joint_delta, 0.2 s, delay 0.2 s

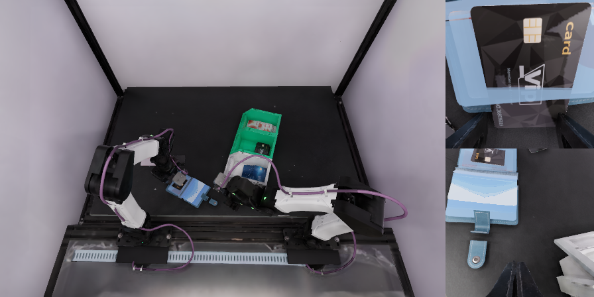R joints 69 80 33 3 11 0, 159 15 87, 43 59 -69, 87 -48 14, 0. L joints -11 97 49 -44 3 111, 249 245 16, -3 -5 -100, -85 53 0, 51. Camera -182 -3 965, 51 3 -86, 2 -100 -2

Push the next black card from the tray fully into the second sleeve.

R517552447699483544500 L500499496497502499499
